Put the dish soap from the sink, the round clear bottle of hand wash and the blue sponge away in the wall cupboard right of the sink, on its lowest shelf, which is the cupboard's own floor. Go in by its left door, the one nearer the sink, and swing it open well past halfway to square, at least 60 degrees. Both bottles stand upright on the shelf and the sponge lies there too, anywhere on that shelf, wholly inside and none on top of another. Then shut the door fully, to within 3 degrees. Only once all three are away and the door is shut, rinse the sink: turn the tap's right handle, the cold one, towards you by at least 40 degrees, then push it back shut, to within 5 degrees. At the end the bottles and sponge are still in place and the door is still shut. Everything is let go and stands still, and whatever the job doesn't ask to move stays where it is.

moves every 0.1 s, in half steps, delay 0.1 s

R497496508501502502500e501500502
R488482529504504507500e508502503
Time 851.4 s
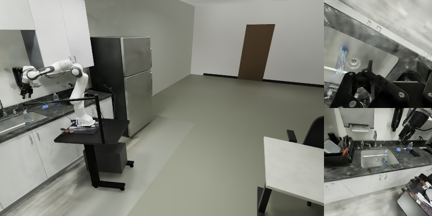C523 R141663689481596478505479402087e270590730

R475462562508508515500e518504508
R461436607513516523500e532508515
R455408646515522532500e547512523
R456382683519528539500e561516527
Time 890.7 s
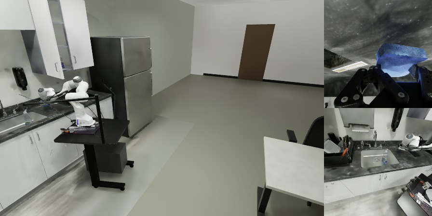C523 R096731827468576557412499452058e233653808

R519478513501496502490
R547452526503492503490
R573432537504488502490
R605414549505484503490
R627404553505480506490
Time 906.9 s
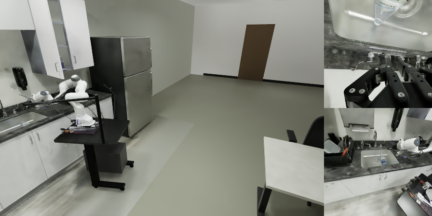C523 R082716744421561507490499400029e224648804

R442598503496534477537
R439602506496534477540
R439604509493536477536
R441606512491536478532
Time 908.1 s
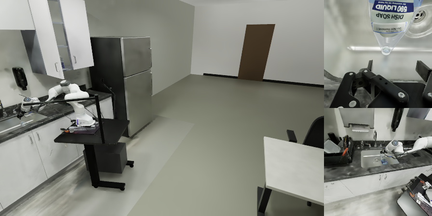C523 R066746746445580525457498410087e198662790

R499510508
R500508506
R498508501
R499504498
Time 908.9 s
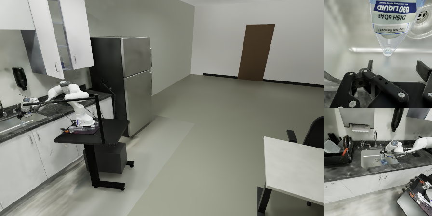C523 R066747746446580526456500410087e197663790

hold
R494514505
R487528506
R471556512
R455580513
R444598512e459552459
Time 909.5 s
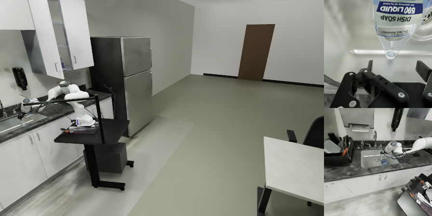C523 R065753749448581528454502411087e195665788

R438608512497496505500e455556452
R443594511497496505500
R447574509498496507500
R454550506498496507500
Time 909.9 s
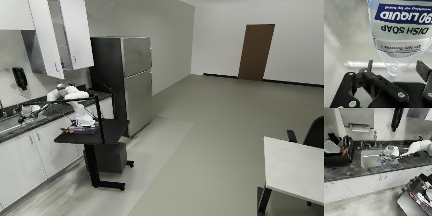C523 R059769751449581528454501411087e190672782

R463536503498496507500e477514467
R472518501498494507500e483502478
R479504500500496506500
R484494500498496504500
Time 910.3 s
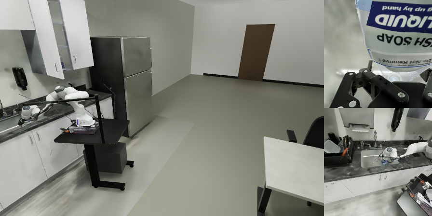C523 R056775752448581528454501411087e188675779

R487490498
R492490497
R493492498
R497492500
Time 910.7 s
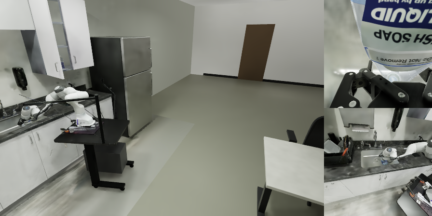C523 R055774751447580527455500411087e187675778

R498492501
R498494501
R500496500
hold
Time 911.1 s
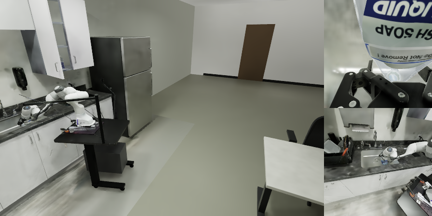C523 R054773752446580526456499410087e187674778

hold
hold
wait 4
R506496498500500500489
R507492496500500500489
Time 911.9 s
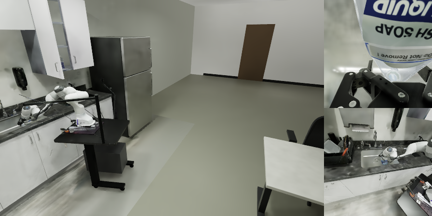C523 R054773752446580526456500410085e187674778

R507492496500500500484
R507492496500502500492e497476497
R507492499500502500483e496474495
R506492500500502500490
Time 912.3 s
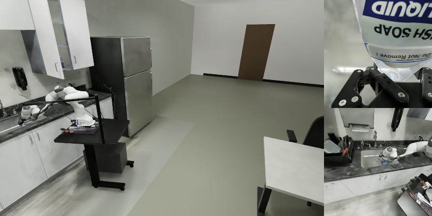C523 R054773751446580526456500410069e187673778

R506492500500502500460
R504492499500500500460
R502494499498500501460
R502494499
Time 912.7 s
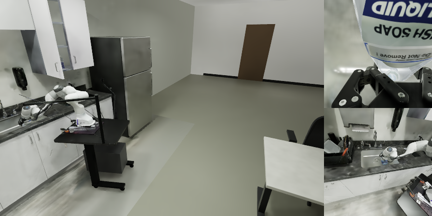C523 R055773751447580526456500410068e186671777

R500494500
R500494500
hold
hold
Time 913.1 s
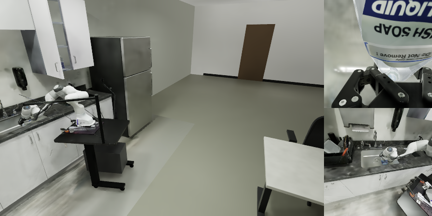C523 R055772751446580526456499410068e186671777

hold
R504490499501498502490
R507478496503498503490
R512464495502498506490
R513452497505496509490
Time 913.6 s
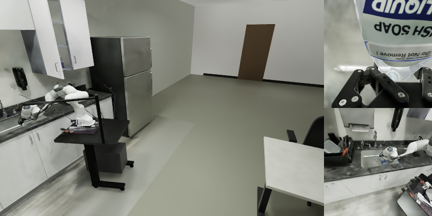C523 R056770750446580526456499410068e187668778

R516444497506496510490e516448518
R516440497506496510490e519446518
R516442497506496510490
R514444498506494510490
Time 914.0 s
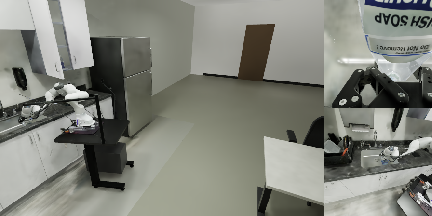C523 R058763749443578526457499410067e189663780

R510460499505496509490
R506474500504496507490
R500484500502498506490
R496490498502498506490
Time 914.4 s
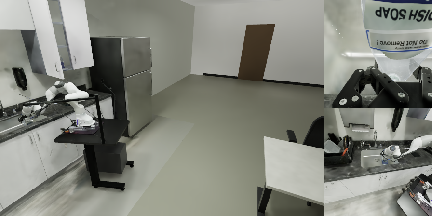C523 R060759750441576527458499409066e190658781

R493492498
R492492499
R493494501
R494494500
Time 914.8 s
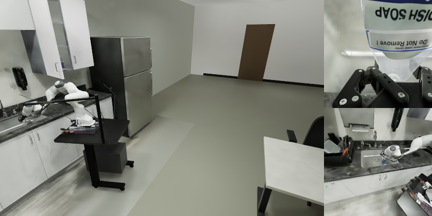C523 R059759749439575527459499409066e190658781

R497496500
hold
hold
hold
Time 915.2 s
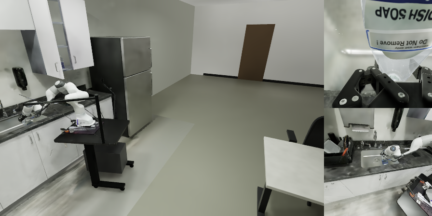C523 R059758750439574527459499409066e191658782

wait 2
R499504498
R499504498
R500504500
R500504500e508530515
R498504501e515554529
R501506502e523578538
R501510502e527592540
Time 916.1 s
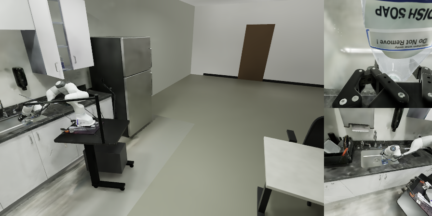C523 R058757749438573527458499409066e192663784

R503510500e529600536
R503510500e531604529
R503508497e526586520
R505506496
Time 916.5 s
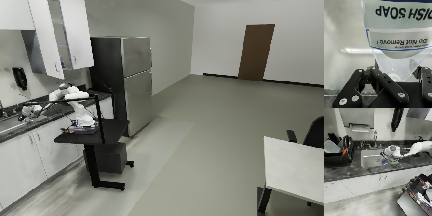C523 R058758750439574527459499409065e196674788

R503504495
R503498495
R502494496
R500492500
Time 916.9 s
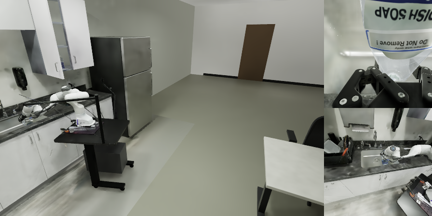C523 R059759749439575526459498409065e197680789

R498492501
R498492504
R498494504
R498494504
R500496503
R500496503
R507482499503498500490
R514466495503496503490
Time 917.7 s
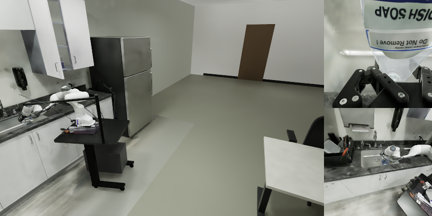C523 R059758749439575526459499409065e198679790

R525448489503492503490e510424518
R535436485504490505490e516406521
R542432484502488506490
R548432482501488504490
